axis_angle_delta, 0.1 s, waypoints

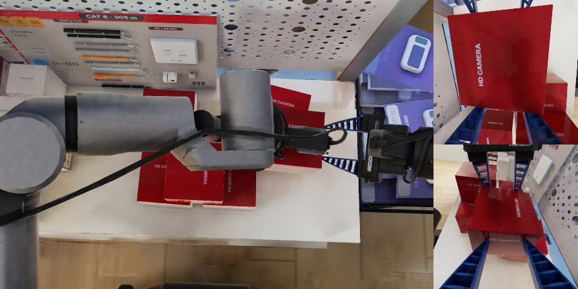R 372 -210 167, 15 87 -47, 98 -8 17, 51. L 376 -85 175, 16 -19 -97, -98 6 -17, 51. Camera 198 -8 994, 19 1 -98, 4 -100 0

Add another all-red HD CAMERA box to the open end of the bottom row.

right position: -1.1 0.4 0.2; rotation: 0.90 -0.18 -0.40 2.1; gripper: 5.0
left position: -1.0 -1.1 0.3; rotation: -0.99 -0.01 -0.12 2.1; gripper: 5.0
